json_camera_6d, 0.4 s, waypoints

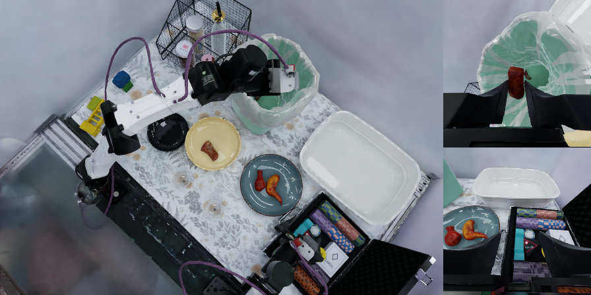R 262 253 838, 71 -63 32, 71 65 -27, 91. L 135 -200 773, 76 -22 61, 8 97 25, 35. Camera 963, 0 -24 -97
{"right": {"position": [0.262, 0.253, 0.838], "rotation": [0.036, -0.418, -0.908, 0.706, 0.654, -0.273], "gripper": 0.091}, "left": {"position": [0.135, -0.200, 0.773], "rotation": [0.643, 0.139, -0.753, 0.083, 0.965, 0.249], "gripper": 0.035}}

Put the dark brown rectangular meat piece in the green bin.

{"right": {"position": [0.262, 0.253, 0.838], "rotation": [0.035, -0.417, -0.908, 0.706, 0.654, -0.272], "gripper": 0.091}, "left": {"position": [0.149, -0.216, 0.788], "rotation": [0.616, 0.146, -0.774, 0.112, 0.956, 0.270], "gripper": 0.010}}
